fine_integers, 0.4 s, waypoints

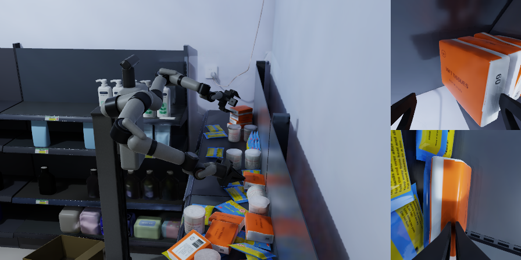R 534 -340 62, 88 25 -40, 39 11 92, 5. L 503 419 158, 70 48 -53, -44 -29 -85, 90. Camera 473 -1756 788, -9 94 -34, 100 9 0
53410,-33982,6224,13246,17480,11453,473,50297,41922,15847,-19244,10200,-5641,8957

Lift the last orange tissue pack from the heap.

51959,-34255,12317,13186,17161,11483,0,49096,41258,20492,-19187,10077,-5651,8999
